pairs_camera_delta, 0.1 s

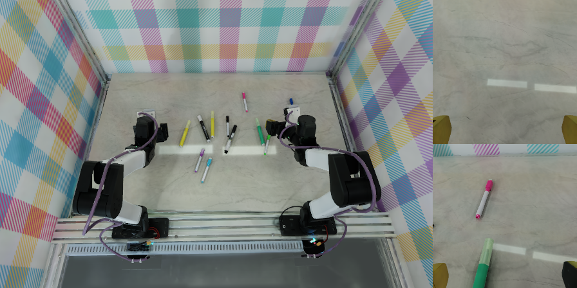R 252 -97 1047, -33 -55 77, 94 -18 27, 76. L -262 -71 1052, -12 -45 89, 99 -9 9, 74. Camera 982, 0 -48 -88

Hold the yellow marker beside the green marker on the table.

R: position x=-41 y=-15 z=-15 rotation rx=+1.7 ry=-8.1 rz=-6.0 grip=-20 | L: position x=+18 y=-11 z=-12 rotation rx=-3.8 ry=+2.1 rz=+3.0 grip=-26
